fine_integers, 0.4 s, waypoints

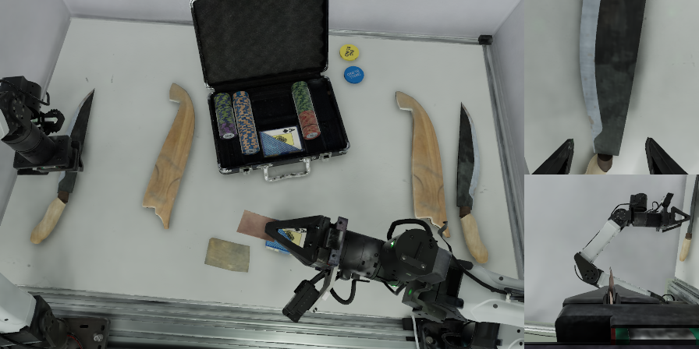R 143 -13 290, 27 96 7, 7 5 -100, 4. L 340 442 47, 1 0 -100, 9 -100 0, 71. Camera -5 7 851, 38 0 -92, 1 -100 0
14327,-1281,28995,-15016,1623,-2646,414,34048,44175,4653,31375,1355,227,7097

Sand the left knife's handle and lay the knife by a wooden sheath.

14327,-1282,29003,-15013,1622,-2646,0,33737,44512,1824,31365,1493,125,7228
